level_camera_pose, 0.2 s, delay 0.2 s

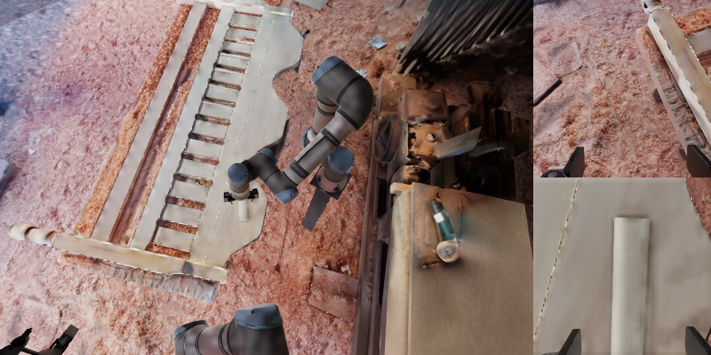R -110 1212 455, -3 100 4, 99 2 13, 88. L -576 918 -84, -38 88 27, 54 -2 84, 87. Camera 1407, 0 90 43, 100 0 0
R472803364497600504599502513088 L356730229462588527554498584087

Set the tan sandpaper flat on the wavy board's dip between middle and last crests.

R473804362498600505599502512088
